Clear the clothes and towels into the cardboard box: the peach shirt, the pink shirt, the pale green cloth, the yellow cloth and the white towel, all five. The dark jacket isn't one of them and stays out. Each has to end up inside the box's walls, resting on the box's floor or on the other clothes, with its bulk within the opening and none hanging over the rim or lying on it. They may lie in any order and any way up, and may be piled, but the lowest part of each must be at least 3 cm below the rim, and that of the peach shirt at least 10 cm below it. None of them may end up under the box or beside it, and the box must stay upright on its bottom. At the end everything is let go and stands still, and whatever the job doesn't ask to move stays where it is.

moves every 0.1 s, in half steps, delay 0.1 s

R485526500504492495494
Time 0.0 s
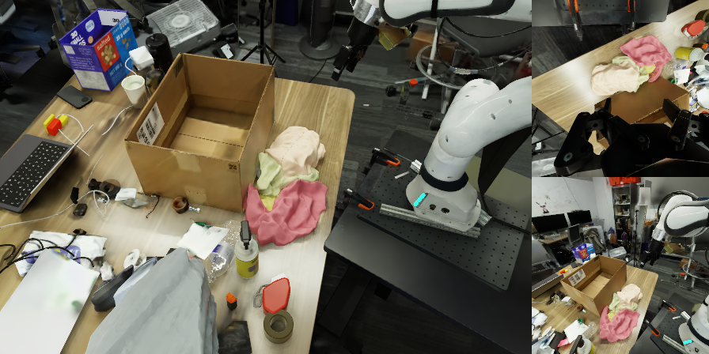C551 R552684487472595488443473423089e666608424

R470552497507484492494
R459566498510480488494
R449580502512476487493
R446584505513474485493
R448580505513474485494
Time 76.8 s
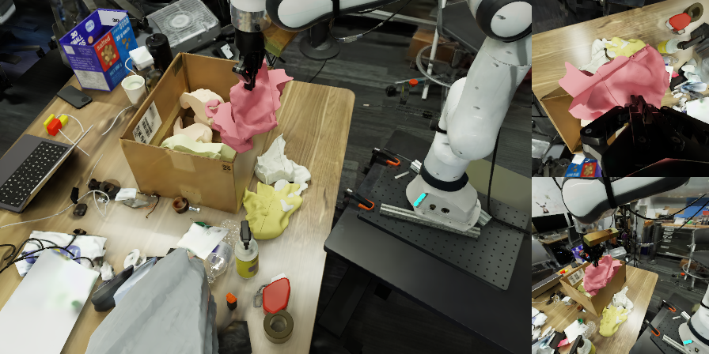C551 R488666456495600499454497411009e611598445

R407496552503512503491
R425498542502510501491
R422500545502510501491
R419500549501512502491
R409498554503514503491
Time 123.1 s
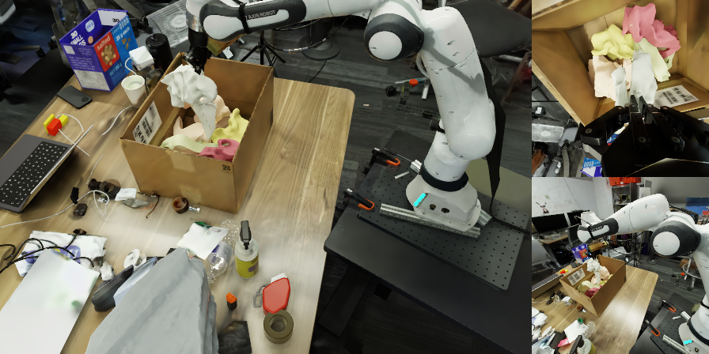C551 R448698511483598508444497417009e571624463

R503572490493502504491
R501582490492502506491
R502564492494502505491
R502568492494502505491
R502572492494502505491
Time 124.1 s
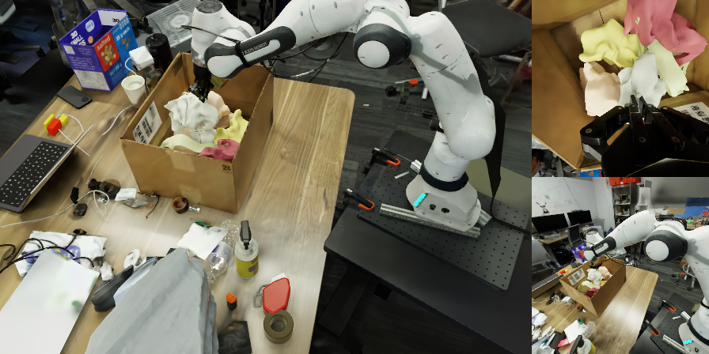C551 R447726510483598508444497417009e566630464

R502536494494502505491
R502530494493502504491
R504526493493502504491
R503530490493502504491
R502536488493500504491
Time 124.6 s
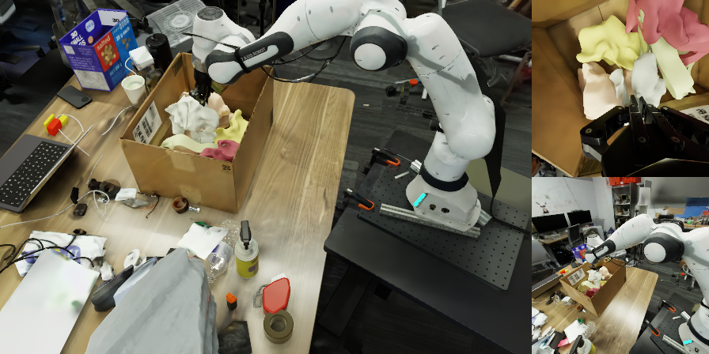C551 R447730511482598508444497417009e565632465

R502538486493500504491
R502532488493500504491
R503520490493502504491
R503510490493502504529
R502502492493502504529
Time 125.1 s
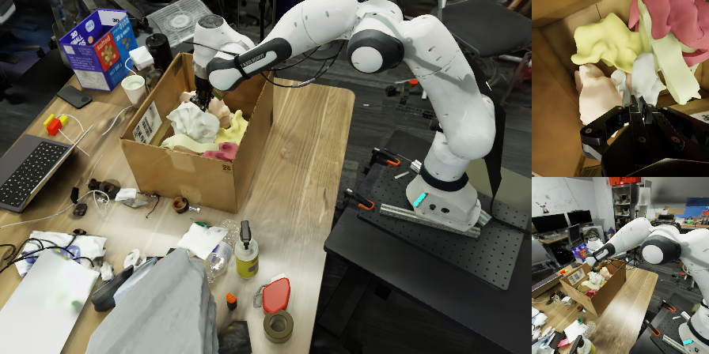C551 R447736511482598508444497417010e564634465

R504500493493502504529
R504500493493502504520
R506500495495500503511
R505498497
R505496497
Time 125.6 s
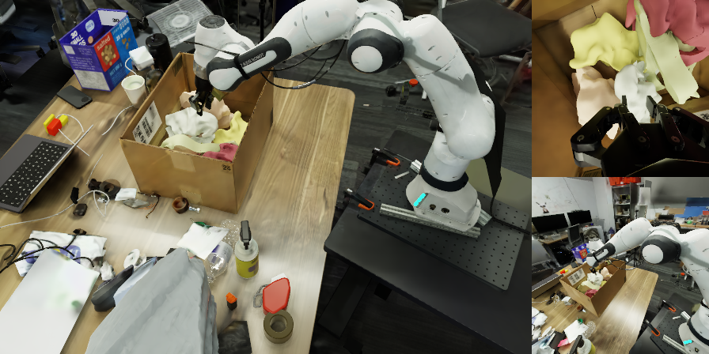C551 R447737510481598506443494418039e564634465

R505494497
R505494497
R505494497
R505494497
R502498499
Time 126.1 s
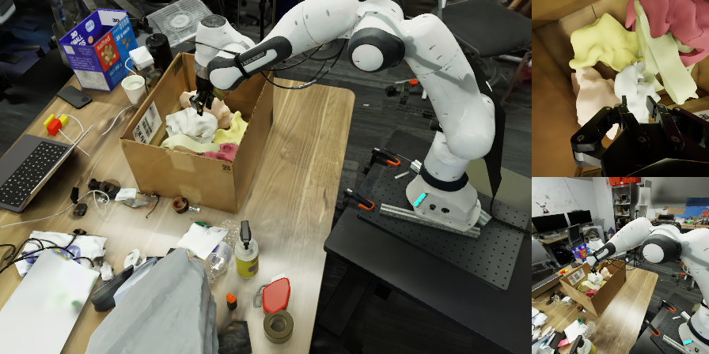C551 R447736510481598505444493417039e564633466

hold
hold
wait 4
R514464496
R530430492
R545398489500500500506
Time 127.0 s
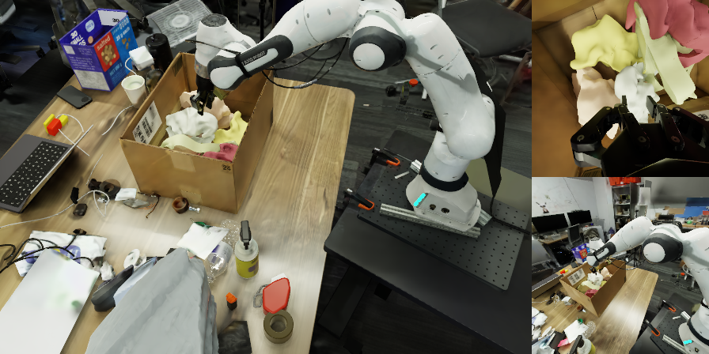C551 R447735510480598505444493417039e566631465

R559378484501500498506
R571374480499500496508
R577376479500500494500
R579382480500500494506
R579386480500500494500
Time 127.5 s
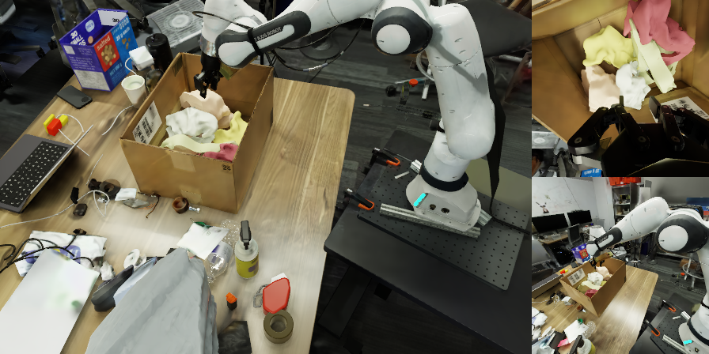C551 R454713508478597505444492417048e576619462

R579388482500500492507
R576388483500500492500
R559422491502500492500
R542458498502500494500
R527490502502500492500
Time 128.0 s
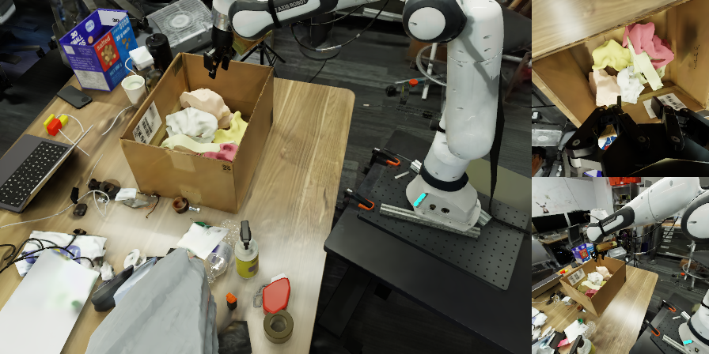C551 R464692504478597504444491417056e588609458

R517506505502500492500
R512508508502500492500
R510504509504500493500
R505500510504500495500
R502498509
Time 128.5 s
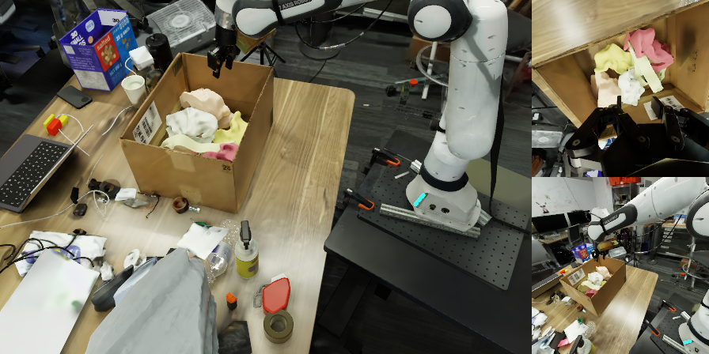C551 R466692504479598504444491417056e590608458

R498498506
R497496503
R495496503
R495496503
R495498503
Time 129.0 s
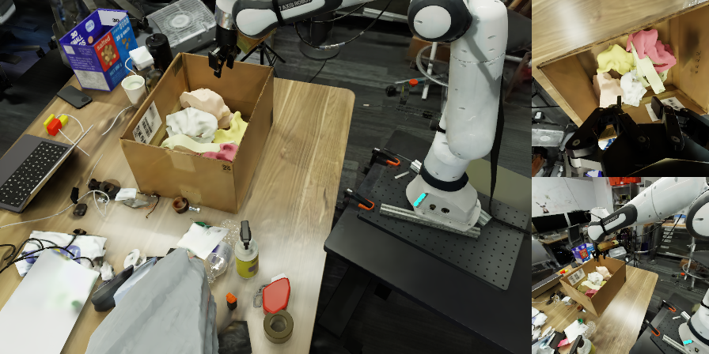C551 R467692504481598505445493417056e590608457

R495502503
R496504501
R496504501
R498504501
hold
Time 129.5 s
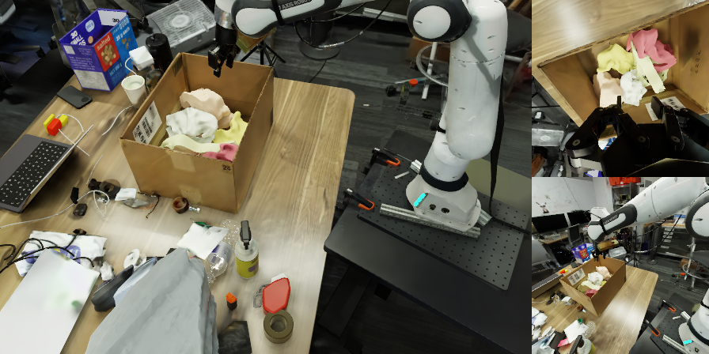C551 R467692505481598505445493417056e590608458

hold
hold
hold
hold
hold
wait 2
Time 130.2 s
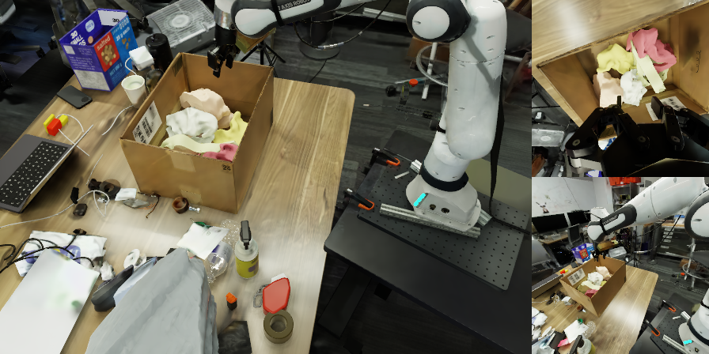C551 R466692505481598505444493417056e589608458

hold
hold
hold
hold
hold
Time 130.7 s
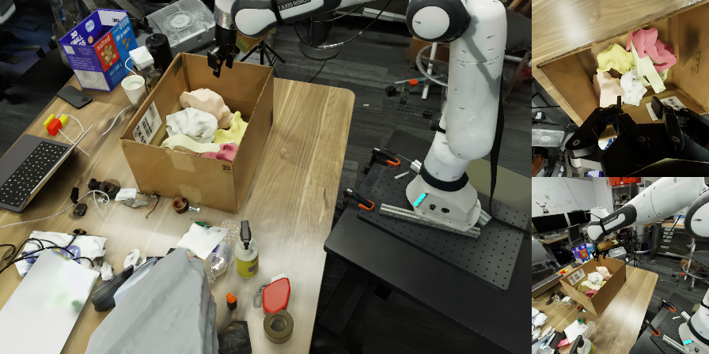C551 R466692505481598505444493417056e589608458

hold
hold
hold
hold
hold
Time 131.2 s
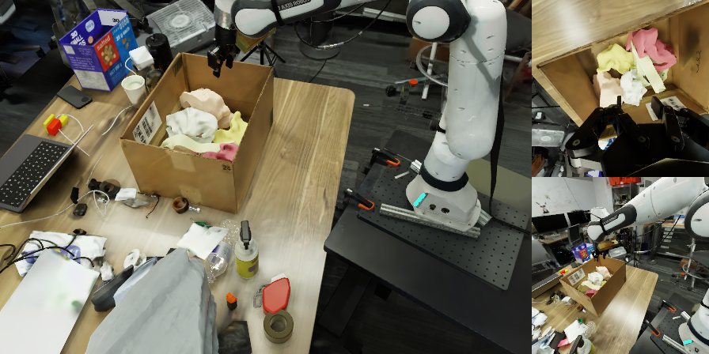C551 R466692505481598505444493417056e589608458

done
